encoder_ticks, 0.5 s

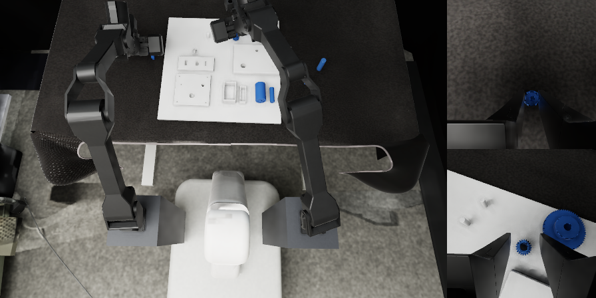R joints 20 144 131 -37 0 0, 601 -37 69, 59 21 -78, 33 -94 0, 29. L joints 4 129 95 -23 0 0, 552 287 21, 55 3 -84, 6 -100 0, 11. Camera -46 -7 838, 29 1 -96, 1 -100 0
2270,3690,3533,1624,2048,2052,29,2092,3512,3129,1786,2051,2052,11

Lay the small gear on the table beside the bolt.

2270,3686,3518,1637,2048,2053,29,2092,3517,3121,1800,2051,2052,6
